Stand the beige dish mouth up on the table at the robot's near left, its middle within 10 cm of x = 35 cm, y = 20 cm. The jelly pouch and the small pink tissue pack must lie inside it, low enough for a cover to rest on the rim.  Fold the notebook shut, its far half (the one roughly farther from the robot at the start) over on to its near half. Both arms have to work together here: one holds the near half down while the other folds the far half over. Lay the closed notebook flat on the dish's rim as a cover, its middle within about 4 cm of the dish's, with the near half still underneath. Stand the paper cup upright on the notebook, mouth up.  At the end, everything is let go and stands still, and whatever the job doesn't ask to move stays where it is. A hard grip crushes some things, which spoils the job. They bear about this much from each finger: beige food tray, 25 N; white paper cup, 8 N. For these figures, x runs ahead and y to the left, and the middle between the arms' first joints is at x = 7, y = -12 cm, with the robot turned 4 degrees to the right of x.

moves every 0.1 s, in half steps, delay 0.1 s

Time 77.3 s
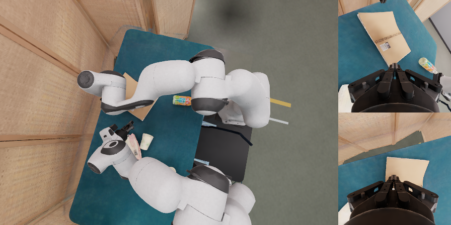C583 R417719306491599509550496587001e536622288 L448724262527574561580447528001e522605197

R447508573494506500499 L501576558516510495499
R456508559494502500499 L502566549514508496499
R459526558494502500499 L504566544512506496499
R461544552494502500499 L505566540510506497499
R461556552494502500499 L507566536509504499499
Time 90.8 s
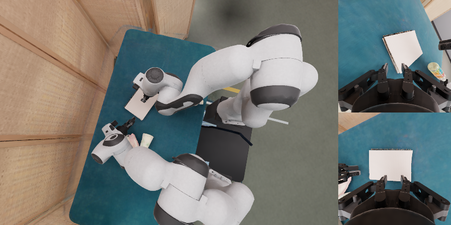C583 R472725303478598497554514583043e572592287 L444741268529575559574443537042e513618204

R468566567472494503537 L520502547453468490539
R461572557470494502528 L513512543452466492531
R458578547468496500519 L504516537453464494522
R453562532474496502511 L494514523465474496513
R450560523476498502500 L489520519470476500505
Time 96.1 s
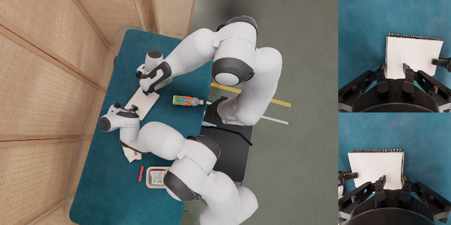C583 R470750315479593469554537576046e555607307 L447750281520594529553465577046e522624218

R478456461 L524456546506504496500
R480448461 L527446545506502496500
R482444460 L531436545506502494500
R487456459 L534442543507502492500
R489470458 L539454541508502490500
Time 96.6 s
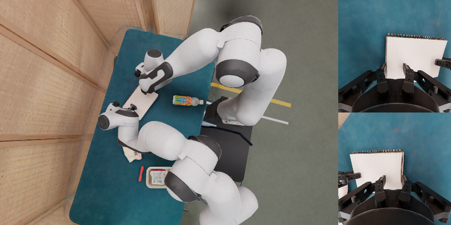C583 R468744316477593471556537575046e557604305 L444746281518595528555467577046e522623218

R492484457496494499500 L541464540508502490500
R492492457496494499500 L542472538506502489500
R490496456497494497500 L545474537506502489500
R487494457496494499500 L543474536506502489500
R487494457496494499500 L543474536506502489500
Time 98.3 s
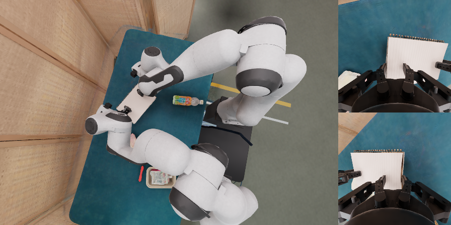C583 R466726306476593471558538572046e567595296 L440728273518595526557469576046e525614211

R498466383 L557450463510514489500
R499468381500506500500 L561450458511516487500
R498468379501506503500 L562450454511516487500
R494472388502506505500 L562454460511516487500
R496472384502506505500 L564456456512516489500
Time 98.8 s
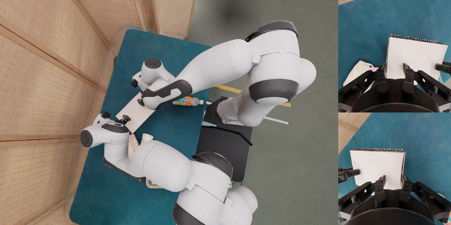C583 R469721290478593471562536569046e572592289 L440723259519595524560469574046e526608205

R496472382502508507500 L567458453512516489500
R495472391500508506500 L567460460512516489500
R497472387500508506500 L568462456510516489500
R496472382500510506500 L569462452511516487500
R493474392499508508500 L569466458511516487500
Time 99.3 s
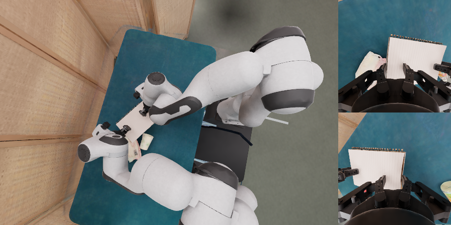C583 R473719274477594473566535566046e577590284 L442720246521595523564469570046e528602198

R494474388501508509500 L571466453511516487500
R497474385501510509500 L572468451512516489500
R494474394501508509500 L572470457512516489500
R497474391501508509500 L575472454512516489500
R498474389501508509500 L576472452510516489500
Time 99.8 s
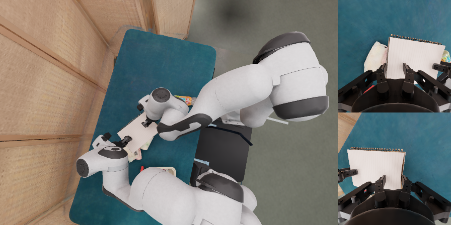C583 R477718258476594474570535562046e580589279 L444718232522595521568469566046e530598191

R495476399501508509500 L574474458510514489500
R496476395501506509500 L575476454510516489500
R495476392502508511500 L576478450513516487500
R492476400502506511500 L576480457513516487500
R496478395501506511500 L578480453512514489500
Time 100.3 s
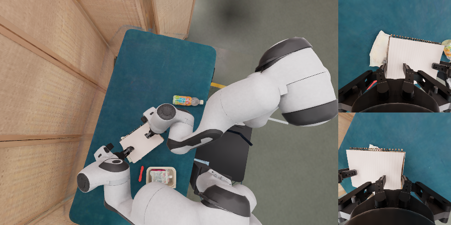C583 R481718243475594476574534558046e583588276 L448717218524595520572469563046e533595185

R497478391501506511500 L579482449510516489500
R494478401501506511500 L576482457510514489500
R495478397500508513500 L577484455512514489500
R497480391498508512500 L578486451512516489500
R495482399497506514500 L576488457512514489500
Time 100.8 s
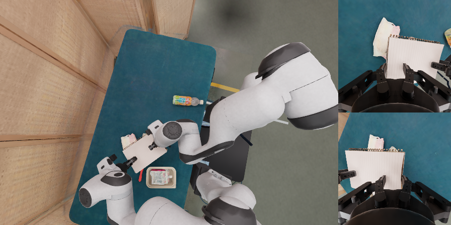C583 R486718229475595480577532555046e584588273 L452717205526595519574468559046e535592178

R499484392495506513500 L578490451510514491500
R498488389494506513500 L577492448510514491500
R495490397492506510500 L575492454510514491500
R497496393492506510500 L576496452511514491500
R496498389492506510500 L575498448511514491500
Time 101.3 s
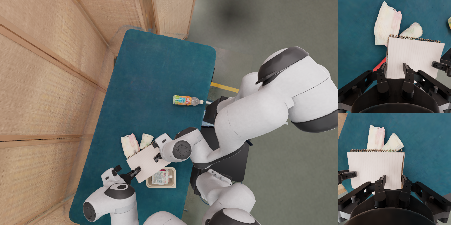C583 R492717214472595483579532552046e584588271 L457718192528595517577467555046e538590172

R492500394490506509500 L571498453511514493500
R494504388489506507500 L572502451511514493500
R497508387489506507500 L573506449510514495500
R494508394491504507500 L570508456510512495500
R497516393492504506500 L573516455510512495500
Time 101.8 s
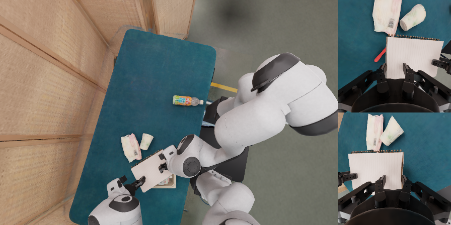C583 R499719201470594485581534547046e581590268 L463719178530594515579466551046e541589167

R499522392492504506500 L574524456510512495500
R496522401492504504500 L572524463510512495500
R491534415494502504500 L567538477510510495500
R484540431494500504500 L560544491510508497500
R475542445496500505500 L557546501510508497500
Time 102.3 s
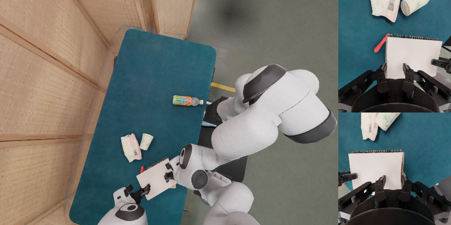C583 R506725188469594485583535544046e577592263 L469724167531594515581466547046e542588164

R470540453496500505500 L549548511508506494500
R464534458494498506500 L543544515509504493500
R461526461492496506500 L538542519509504493500
R459520460492496506500 L536538519509504493500
R459514460492496506500 L535532521509504493500
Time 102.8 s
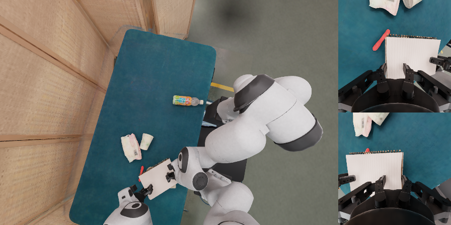C583 R507733187469594487584534543046e572595258 L472731165530594514582467546046e539589166

R461510461492496506500 L536530523509504493500
R461510461491496507500 L536530523509504493500
R460510463491496507500 L536530523509504493500
R462506464492496506500 L536526523509504493500
R462500462490494505500 L537520521509504493500
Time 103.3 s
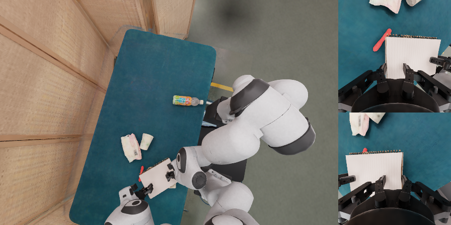C583 R507736187469594487584534543046e570597256 L471734165530594514583467546046e536590169

R462496462490494505500 L537516521510504491500
R462496464492494506500 L539512522510502491500
R462496464492494506500 L538510524510502491500
R462496464492494506500 L538510524510504491500
R462496464492494506500 L538510524510504491500
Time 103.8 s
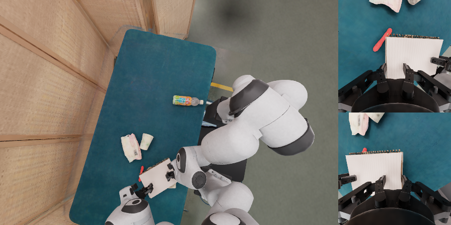C583 R507737187469594487584534543046e569597256 L471735165530594514583467546046e535591170

R462496464492494506500 L538510524510504491500
R462496464492494506500 L538510524510504491500
R471496469492496506539 L538510524510504491500
R480496472492496506539 L538510524510504491500
R493498478492496506536 L528508518510502491539
R505500485492494504527 L513506511509502493539
R515502493495494502519 L497504501508502494537
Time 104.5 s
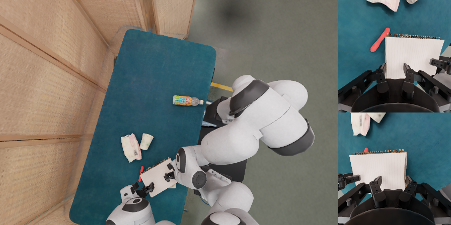C583 R506736186467593486583536542071e570597255 L473736166531594514582466545052e535591170

R524502498496494501510 L483502494508502496528
R525476502496496501500 L476502490508502496520
R525448502496496501500 L472500490508504496511
R524404517 L477476492506504494500
R526370530499494497500 L482452496506504494500
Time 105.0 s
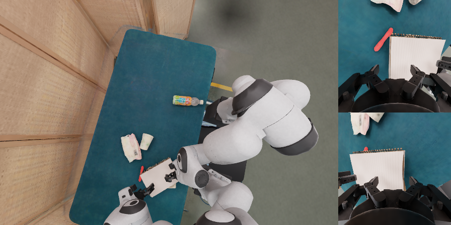C583 R508735186467593485583536542085e571597256 L470736164531594515582466545085e533592171

R520384566503494497500 L485428506505508498500
R516408594508494494500e618452575 L489412509504510501500
R516436613510492495500 L493398514504512506500
R514466589508492496500 L499416515505508504500
R510484586508492496500 L505432534504514508477
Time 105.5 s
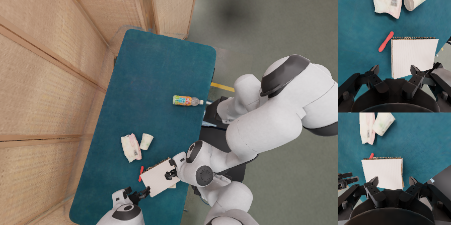C583 R510717196471594484585533541085e588588268 L465726164531594513585467541085e537590167

R506494587506492494500 L508448549501518509477
R501498596507494492500 L509456565499524510480
R497496577505494493500 L513468560499520508489
R499494578505494493500 L514480564499522510500
R500494580505492493500 L514490564498524512500
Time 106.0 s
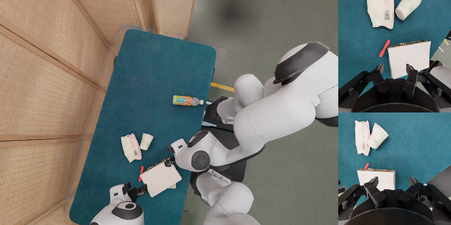C583 R510716212476596488587527542085e596586274 L463717172526596509591472531062e545587163

R501494589505492493500 L512496570495526515500
R501494570504492495500 L512498557495522513500
R502492573505494493500 L511498561495522513500
R502492575505494493500 L508498562495524513500
R500492587505494491500 L508498568495526513500
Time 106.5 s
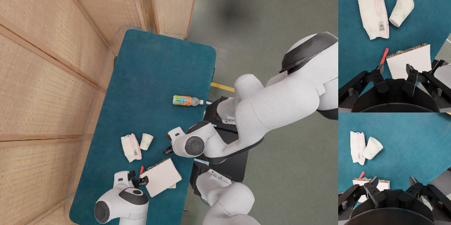C583 R509716226480598490588522543085e599585278 L463716183520598502596480518062e547587163

R496492573504494495500 L508498556496520511500
R497494577504494495500 L508500558496522511500
R495494581505494493500 L507500560494524513500
R496494592505494491500 L505500565494526513500
R495494576504494495500 L507500553494522511500
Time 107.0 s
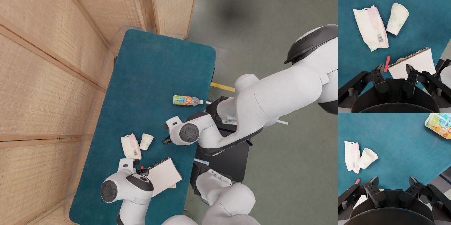C583 R509716241486599493589516543085e602585282 L463716195512599495599488504062e548587165

R493492580504494495500 L506502557492522510500
R494494585505492493500 L502506556490524509500
R495494595505492491500 L499506563488526511500
R493494580506492496500 L499508552490520509500
R490492583506492496500 L494514555489522509500
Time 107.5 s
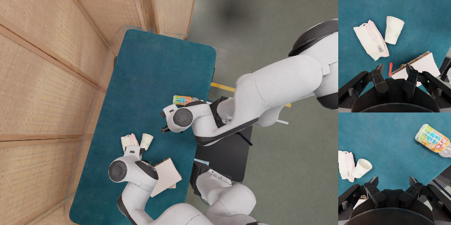C583 R508716256491599494590510543085e604585285 L464716206505599490599494489062e548587168

R489492587508492494500 L491518556489524509500
R487492599509492493500 L487524563486526510500
R486492584508492494500 L488520553487520508500
R483492587508492494500 L489538543487520508500
R482492583508492494500 L487548531487520506500
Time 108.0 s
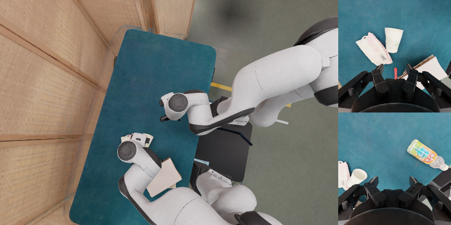C583 R508716270496600496590506543085e605585287 L464719217497598483597498475062e546588174

R483492581508492494500 L488556523487520506500
R482494576508492494500 L489554519488518504500
R485496556508492496500 L490538516492512504500
R485498550507492498500 L490532511495508502500
R485500543507492498500 L492528506497504503500
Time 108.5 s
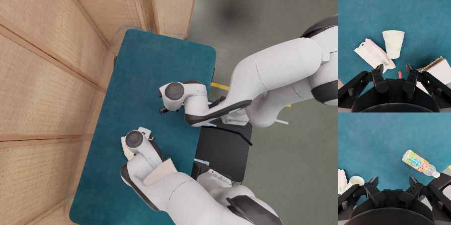C583 R508715281498600497590503543085e606586288 L463727221492597477594499465062e542591182

R485502543507492498500e481498489 L490526503
R485500543507492498500 L493526502
R484502541507492498500 L495526502
R485502537507492498500 L496524501497502501500
R484502535506492496500 L496524501
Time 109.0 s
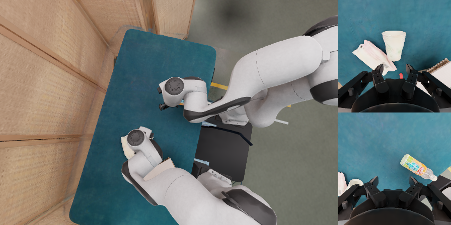C583 R507715286498600497590503543085e606586288 L463731221491597477593500464062e540592185

R484502533506492496500 L495522502
R484502528505492498500 L495516502
R483502524505492498500 L495510502
R485502520505494498500 L495506502
R485502518505494498500 L494504504
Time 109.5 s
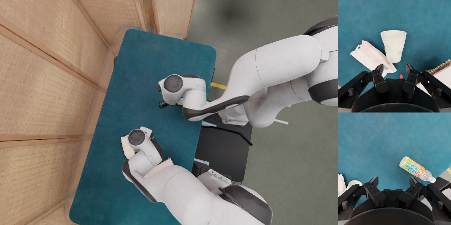C583 R507715288499600498590502544085e605585288 L463734221491597476593499463062e538593187

R486502516505494498500 L497504503
R488502517505494498500 L497504501
R488502515504494499500 L496502499
R492502512504496499500 L497500497
R495502507
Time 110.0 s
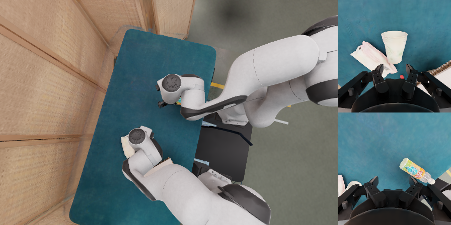C583 R506715290500600499589501545085e604585288 L462734221491597476593500463062e538593187

hold
hold
hold
hold
hold
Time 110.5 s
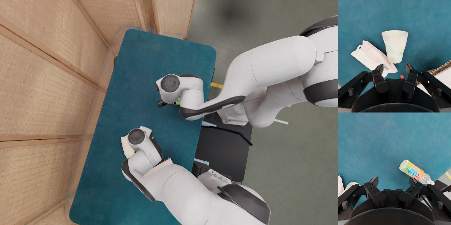C583 R505715290500600500589500546085e602585287 L462734221491597476593500463062e538594188

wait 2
L503520499
L503542499500498500500
L504560501
L506572502
L511566512
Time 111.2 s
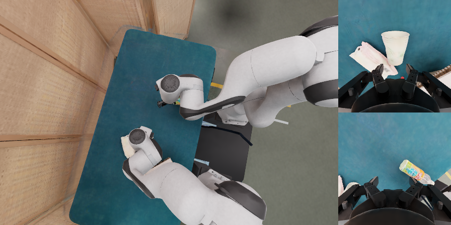C583 R505715290500600500589500546085e602585287 L462738222490597476593500463062e536595190

L511556523
L514536539
L513520549
L508510543
L510504539
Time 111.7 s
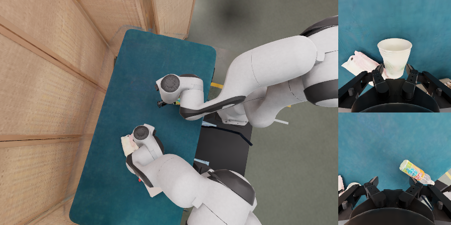C583 R505715290500600500589500546085e602585287 L465746226490597476593500463062e533599195

L512504534
L512504527
L511504523
L511510517499496497500
L510514514497494497500
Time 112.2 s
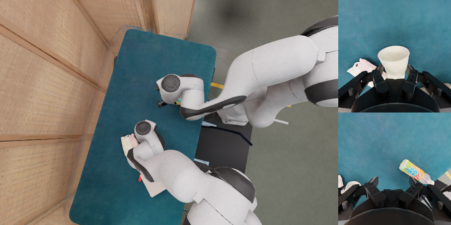C583 R506715290500600500589500546085e603585287 L466746231489597477592501462062e533600197

L509514510497494497500
L508518507497494497500
L506522506
L507518505
L504512506
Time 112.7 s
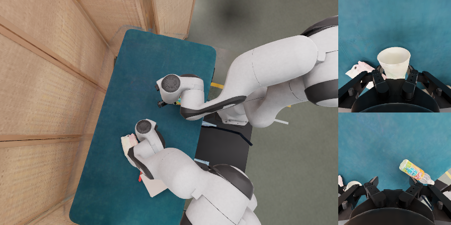C583 R506715290500600500589500546085e603585287 L466749232490597476593501463062e532601199

L504508506
L504504506
L504504506
L504504506
L504504506
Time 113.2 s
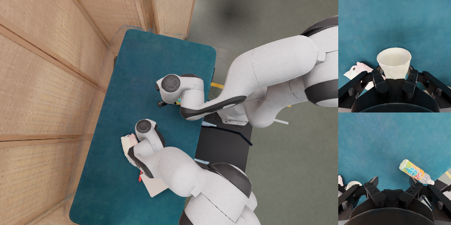C583 R506715290500600500589500546085e603585287 L466749232490597476593500463062e532601200

L503502503
hold
L501502496
L499500496
L499500496
